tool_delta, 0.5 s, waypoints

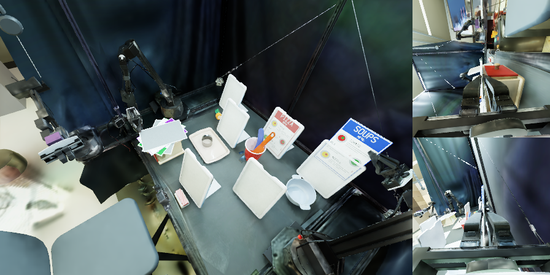R 575 500 347, -47 -25 85, 81 27 52, 1. L -332 653 584, 39 0 -92, 0 100 0, 1. Camera 772, 0 77 64, 100 0 0

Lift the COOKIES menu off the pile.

R475499494500499501499 L500500500500500500499
